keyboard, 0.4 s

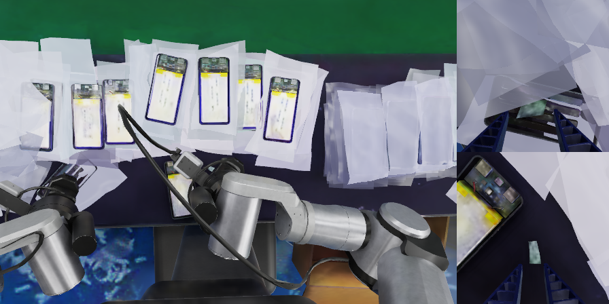R 11 809 -119, -16 98 9, 59 2 81, 25. L -343 804 -147, -37 91 20, 48 1 88, 51. Camera 839, 5 100 -8, 100 -5 0

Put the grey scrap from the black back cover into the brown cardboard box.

R> a5 f2 w3 i1
